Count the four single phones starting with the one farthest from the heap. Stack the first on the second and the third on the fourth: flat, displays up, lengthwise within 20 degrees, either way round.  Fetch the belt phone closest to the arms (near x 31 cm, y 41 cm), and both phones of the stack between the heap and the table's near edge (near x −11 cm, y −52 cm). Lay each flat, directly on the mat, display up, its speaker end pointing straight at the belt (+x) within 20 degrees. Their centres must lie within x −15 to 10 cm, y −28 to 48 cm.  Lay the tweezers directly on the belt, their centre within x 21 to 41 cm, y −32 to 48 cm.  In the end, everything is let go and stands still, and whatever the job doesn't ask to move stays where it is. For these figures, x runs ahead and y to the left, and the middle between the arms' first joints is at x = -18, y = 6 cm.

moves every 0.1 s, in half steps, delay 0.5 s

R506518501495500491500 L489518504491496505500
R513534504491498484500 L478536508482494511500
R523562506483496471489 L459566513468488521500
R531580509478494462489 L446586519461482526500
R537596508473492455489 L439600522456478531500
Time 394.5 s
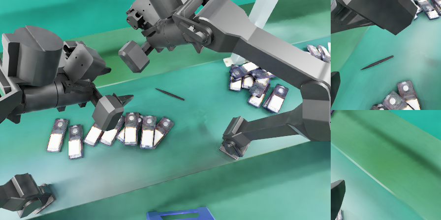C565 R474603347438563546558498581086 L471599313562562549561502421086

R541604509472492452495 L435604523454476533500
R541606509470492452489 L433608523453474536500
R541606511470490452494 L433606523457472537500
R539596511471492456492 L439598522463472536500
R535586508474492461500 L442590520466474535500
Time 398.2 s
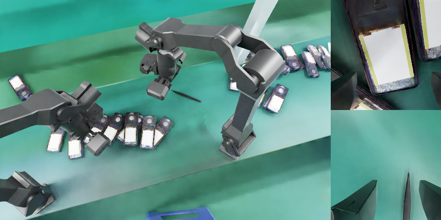C565 R497660347500600501543499590036 L432669302501600501577500436059

hold
hold
hold
hold
R507526497500500500489
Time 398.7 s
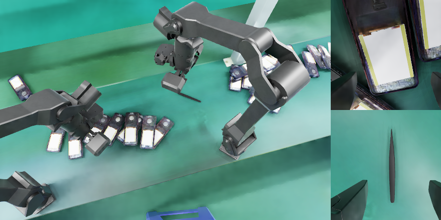C565 R508651346500600501544499590050 L432669302501600501577500436059

R511550494500498500489
R514570492498498500486
R514578492498498500488
R509570495500498500495
R502558498500498500505
R500530500
R502510500
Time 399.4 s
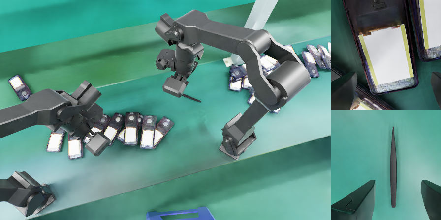C565 R509659346500600501544500590030 L432669302501600501577500437059

hold
hold
hold
hold
R500504500 L500510500
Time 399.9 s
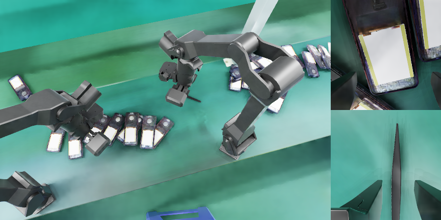C565 R511670345500600501543500590026 L432669302501600501577500436059

R500510500 L498520502
R498512502 L498524500500494500500
R498512500 L498520500500490500500
R500510500 L497510495498478500494
R500510500 L497502495498468500494
R500512500 L497500495500472500500
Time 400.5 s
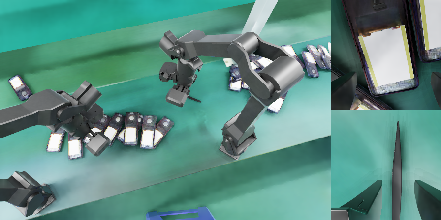C565 R511671345500600500543500590026 L432671302501600501577500437059

R500512500 L498502498500480500500
R500506500500500500474 L498502498500490500460
R500502500500500500474 L500500498500498500460
R500500500500500500489 L500500500500500500460
R500500498500500500494 L500500500500500500460
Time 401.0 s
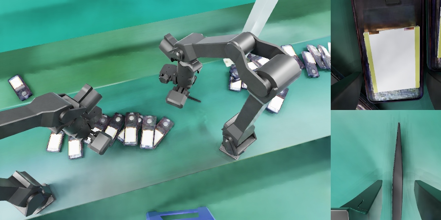C565 R511673345500600500543500590026 L432673302501600501588500453052

R500500500500500500494 L500500500500500500460
R500500500500500500494 L500500500500500500460
R500478500 L500488500
R500454498 L500476500
R485444530 L500462500500496500490
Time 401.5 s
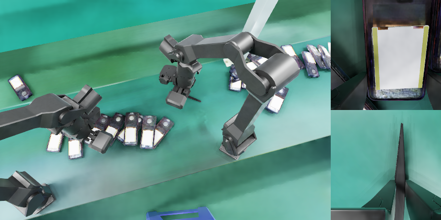C565 R511674345500600500543500590006 L431673301501600501590500456041

R471448560 L500456500500494500490
R453472595 L524462500500488498490
R444496612 L551470501500482498490
R438508621 L563484499498482500490
R440508622 L559496500498484500490
R441506616 L538512501500490500490
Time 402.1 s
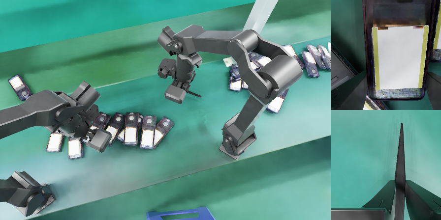C565 R508665351500600500543500590006 L431667301501600501590500457041

R444506612502500500494 L522522502500494500490
R462520577 L510524502
R479532541 L504518499
R491532515 L500516498
R497524506 L500514500
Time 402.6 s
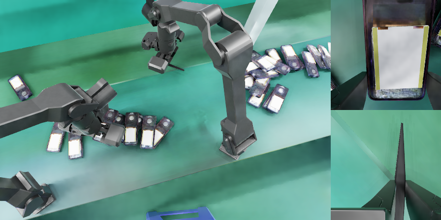C565 R493667380500600500543500590006 L444664301501600501595499470041

R500510500 L500508500
R500504500
hold
hold
R500498500500500500516 L500500500500500500514
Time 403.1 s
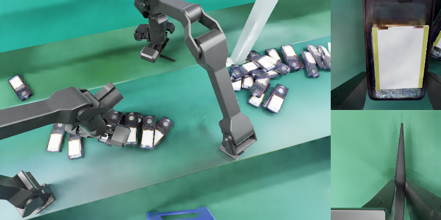C565 R488673390500600500543500590006 L445669302501600500595499470041

R500498500500500500516 L500500500500500500514
R500486500500500500515 L500496500500500500514
R500474502 L498492500
R500444498500512500500 L498486500
R503416496500526500500 L500480500
R540422468500540502508 L500470500
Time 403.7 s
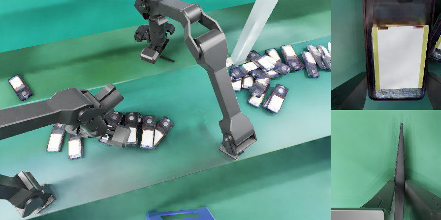C565 R488674390500600500543500590025 L445669302501600500595499470054

R577444442500546502508 L500464498500498498500
R598474428500548500508 L496454499500492498500
R603486423498548500500 L494448501500490500500
R606492417498546502507 L473458505500488500500
R608492417498546502506 L454470510502490500500
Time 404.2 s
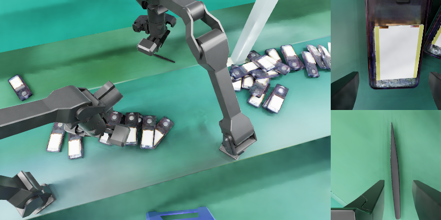C565 R490658388500600501556500583026 L445665302501600500595499470056

R607492419500548500508 L441486514502490500505
R607492419500548500505 L437494513500492500505
R611492424500548500508 L435498513500492500506
R614492429500546500505 L437498513500492502500
R619494437498548500508 L437500513500490502500
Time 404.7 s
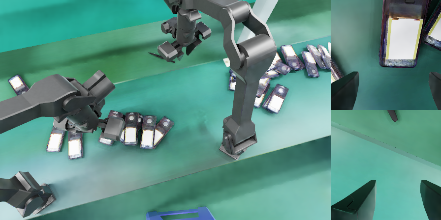C565 R516654370500600500584500553039 L440655303501600501598499479056

R623496446498548500505 L436500515500490500500
R627496457500548500508 L435498513500490500505
R630498464500548500505 L435498513500492500505
R632496476500546500508 L439498514500492500500
R633496483500546498505 L443498512500492500500
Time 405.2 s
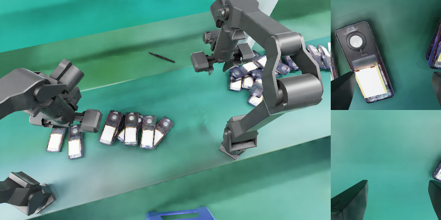C565 R544651352501600500599499514051 L424654306501600501599499486061

R630498490500544498507 L452498510500492502500
R625498491500544500500 L458500509
R596498494500534500505 L470500507500496500500
R568500496500522500500 L479500504
R531500499500510500500 L489500502
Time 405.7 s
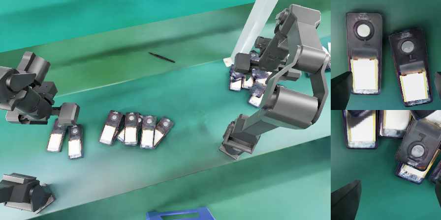C565 R577650344501600500596500473064 L408653310500600501600500495066

R510500500
hold
hold
hold
hold
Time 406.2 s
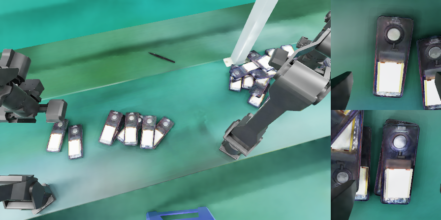C565 R599650343501600500586499449069 L400653311500600501600500498066

R497520491 L503518482502504500500
R495540483500504500500 L503536462500508500500
R491560480500506502493 L503556450500510500500
R491566482500506500493 L503564446500512502500
R496558489 L502562466500508502500
R499548496 L500554486
R500524500 L498530500
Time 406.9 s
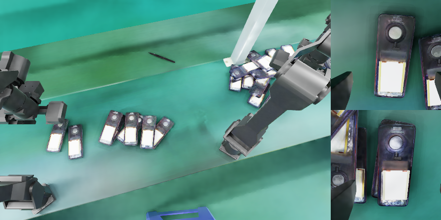C565 R598654342501600500586499448069 L401656307500600501600500495066

R500508500 L500510498
hold
hold
hold
hold
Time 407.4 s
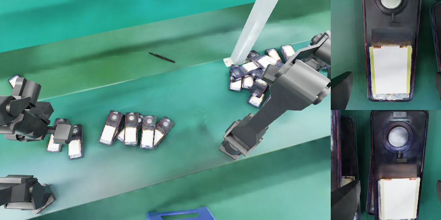C565 R597666339501600500584499446062 L402670301500600502599500490066

R504508501 L494506501
R504518501 L490512498
R502522500 L492520499
R500522500 L498526498
R500514500500498502460 L500518500500500500460
R500504500500500502460 L500506500500500500460
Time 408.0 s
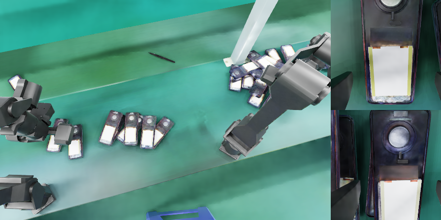C565 R597667339501600500584499446062 L401670300500600502600500490066

R500498500500500500460 L500500500500500500460
R500500500500500500460 L500502498500500500460
R500500500500500500460 L500500500500500500460
R500500500500500500460 L500500500500500500460
R498480500 L500492498
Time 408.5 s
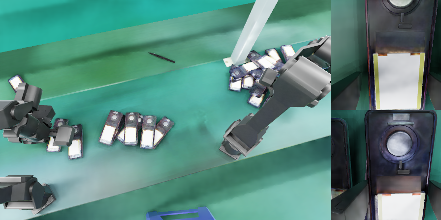C565 R597670339500600500585500447042 L400674301500600502600501490042

R500458498500498500490 L500484498
R490434500500486498490 L500476500
R480422501500474500490 L500474500500498500490
R435448501500468500490 L502468502500492498490
R395480498500468500490 L502466498500488498490
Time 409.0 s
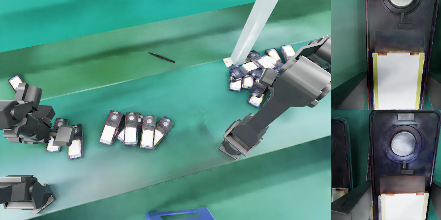C565 R597669340501600501584500446042 L400673301500600502600501490042

R372504500500468500490 L519472495500484500490
R374508500500468500490 L537480488500482500490
R372512498500468502490 L549488486500480500490
R372512498500468502490 L553494485500480498490
R372510498502468500490 L553498485500482498490
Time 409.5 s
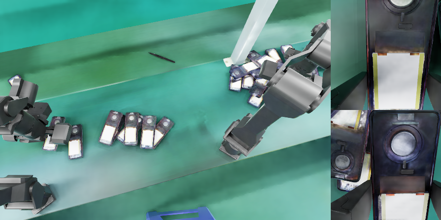C565 R585657339500600500594500465042 L400666300500600501600500494042

R372510498502468500490 L551498485500482498490
R372508498500468502490 L543500487500486500490
R370508498500470502490 L536502490500488500490
R378510499500472500490 L521512494500492498490
R381514497500472500490 L511520496
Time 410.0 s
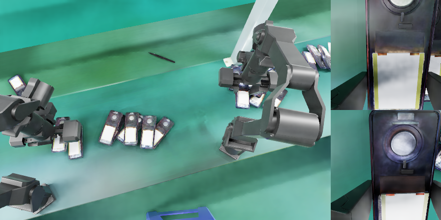C565 R553659338501600500600499493042 L412664297500600501600500510042

R419528500500480500490 L504520499
R449540501500488502490 L502514500
R482548501 L500512500
R492548501 L500510500
R500536500 L500510500
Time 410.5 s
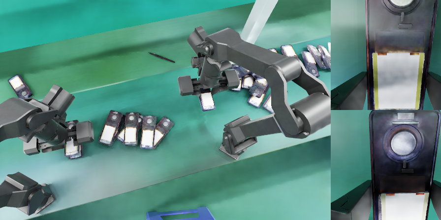C565 R523661338501600500598499519042 L419666295501600501598499519042

R500524500 L500510498
R500512500 L500506500
R498504500
hold
hold
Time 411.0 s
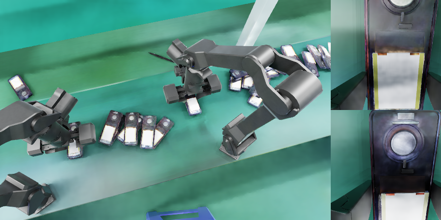C565 R517672338501600501597499525042 L419669295501600501598499519042

hold
R500500500500500500517 L500500500500500500516
R500500502500500500517 L500500500500500502516
R500490500500500500516 L500488500500500500516
R500480498 L500476500
R500452500500506500500 L500446502500496500500
R502432500500512500500 L496422501500490500500
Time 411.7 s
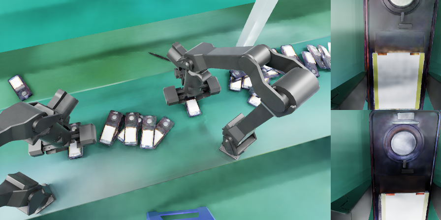C565 R517673338501600501597499525042 L419669295501600501598499519042

R532428502502522500500 L464432534502486500500
R564438503502530500500 L430456561500482502500
R595464504500532500505 L413478582502484500500
R613486505500530498505 L408490585500484500500
R621500505500528498500 L405496589500484500505
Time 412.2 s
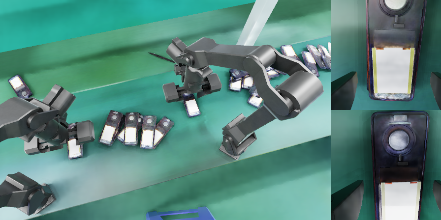C565 R516665338501600500598499521057 L419660295500600501598499521058

R619500505500528498500 L405494589500484502505
R619498506500528500500 L408494587502484500505
R619498505500528500500 L408494587502484500500
R619498505500528498500 L408494587500484500500
R619496505500528498500 L408494587500484500500
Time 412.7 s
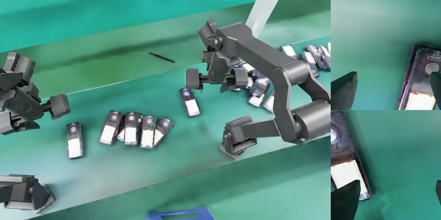C565 R539657339501600500600499494062 L398654314500600501593500536059

R619496505500530500506 L408494587500484500505
R619496506500528500506 L408494587502482500505
R613496505500528498505 L410494586502484502500
R607496504500526498500 L415496583500484500500
R581498502500520500500 L432496563500488500500
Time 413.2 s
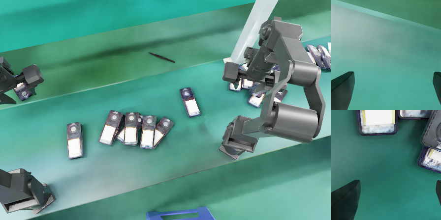C565 R569656341500600500595500470062 L375653335500600501587500550063

R559498502500514500500 L452498544500492500500
R528498503 L478498523
R510500500 L492498509
L500502500
hold
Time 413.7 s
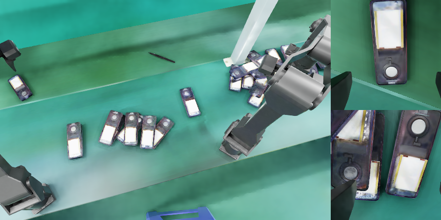C565 R595656342501600500586500448069 L353652355499600501579500561067

hold
hold
hold
hold
R505514507500508500500 L514518488500498500500
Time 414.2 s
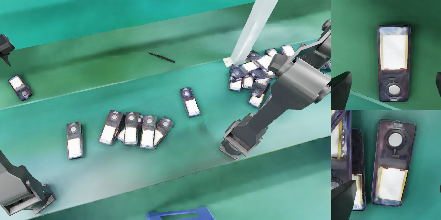C565 R599656342500600500584500446069 L350652358499600502579499562067

R508530512500514500500 L528538477
R510544514500518500493 L540560468500496500496
R510554514500518500493 L541568464
R507550507500510500500 L526566476
R502544502 L510556492
R500522500 L500530498
R500508500 L500510498
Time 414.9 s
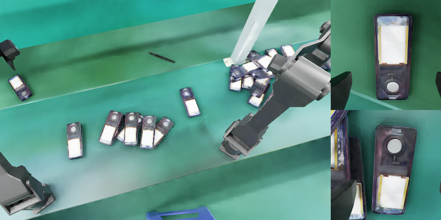C565 R600660344501600500581500441067 L354657355499600502578499563067

hold
hold
hold
hold
R502508502 L498508500
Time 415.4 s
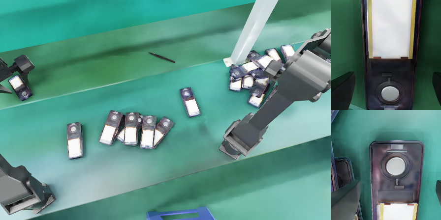C565 R601669345501600500577499436062 L358669351499600502577499564062

R502516502 L494516501
R500522500 L496522501
R500522500 L498524500
R500514500500500500460 L500516498498500500460
R500506500500500500460 L500506498498500500460
R500500500500500500460 L500502500500500500460
R500500500500500500460 L500502500500500500460
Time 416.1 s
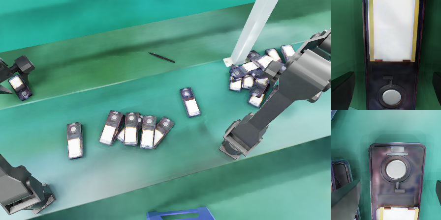C565 R601672345501600500577499436062 L357671351499600502577499564062

R500500500500500500460 L500500500500500500460
R500500500500500500460 L500500500500500500460
R500482500 L502482500500496500490
R500466500 L502462500500490500490
R500444500500490500490 L500454500500460498490
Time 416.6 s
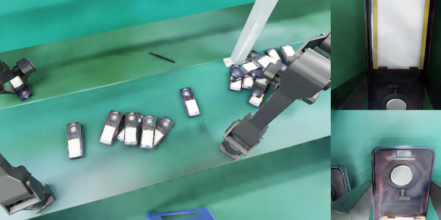C565 R601673345501600500577499436042 L357673351499600502577500564041

R498434498500480500490 L500456498501432496490
R473434501500466500490 L504466490503414496490
R447442503500458500490 L507474483502410498490
R418470504500460500490 L512484468500410498490
R400494505500464500490 L516492454501410496490
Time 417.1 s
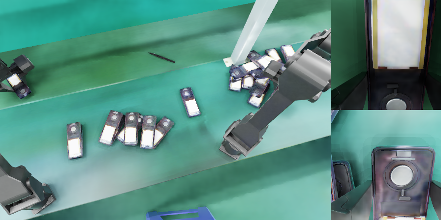C565 R601667345500600500578499438042 L358668351499600501570500571041

R391510507500466500490 L517498450501410496490
R391510507500466500490 L518502452502410498490
R393512508500466500490 L518502452500410498490
R393512506500464500490 L516502452502410498490
R391510505500464500490 L518502452502410498490
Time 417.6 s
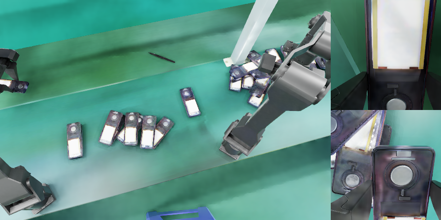C565 R586657346501600500594499466042 L360662344500600501500499600041

R391510507500464500490 L518502452501408496490
R393510508500466502490 L518502452501410496490
R393510506500468502490 L518500452502410498490
R414518503500472500490 L516504452502410498490
R432524504500476500490 L516508454500410498490
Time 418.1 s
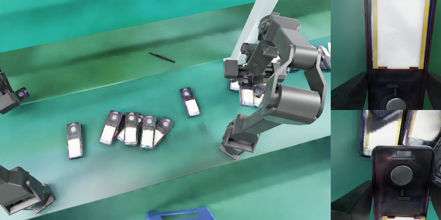C565 R559659347501600501600499497042 L364662332500600501429499570041

R463538504500486500490 L512520466500430498490
R482546501 L510528475500450498490
R496542499 L504540489502478498490
R500534500 L501548496500494500490
R500526500 L500540500
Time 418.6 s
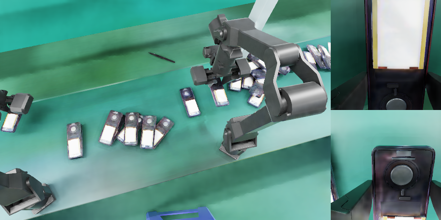C565 R536663349500600501597499523042 L369663320500600501400500498041

R500520500 L500526500
R500510500 L500512502
R500504500 L500504500
hold
hold
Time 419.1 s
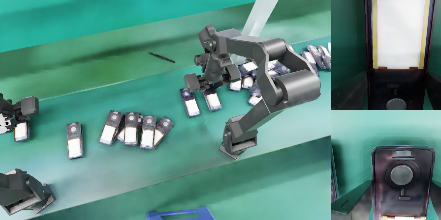C565 R534672349500600501597499525042 L371672317500600501403500477041

R500500498500500500517 L500502500500500500517
R500500498500500500517 L500500500500500500517
R500492500500500500516 L500490500500500500516
R500482500 L500482500
R500458498 L500458502
R500438498 L502440498
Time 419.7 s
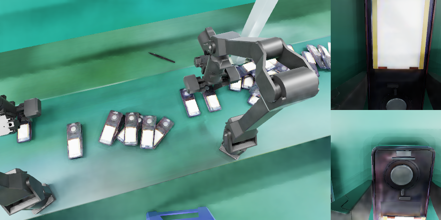C565 R534673349500600501597499525042 L371673317500600501403500477041

R500422500 L502422500
R500416500 L500416498
R500430500 L500428500
R502448498 L500446498
R502474498 L500474500
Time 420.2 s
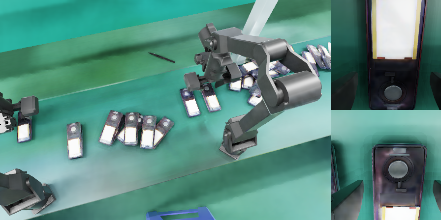C565 R534666349500600501597499525057 L370666317499600501403500477058

R500492500 L500492500
hold
hold
hold
hold
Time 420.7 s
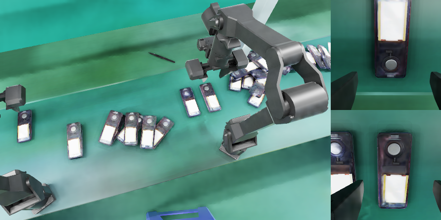C565 R534651349500600501597499525057 L371651316500600501403500477058

hold
hold
hold
hold
hold
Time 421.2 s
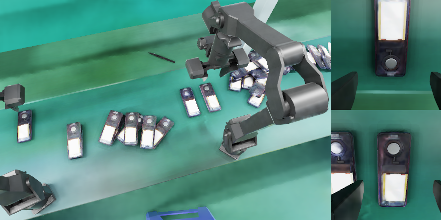C565 R534651349500600501597499525057 L371651316500600501403500477058

hold
hold
hold
hold
hold
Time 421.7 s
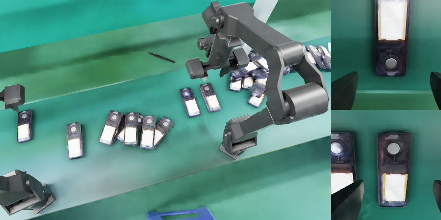C565 R534651349500600501597499525057 L371651316500600501403500477058

done
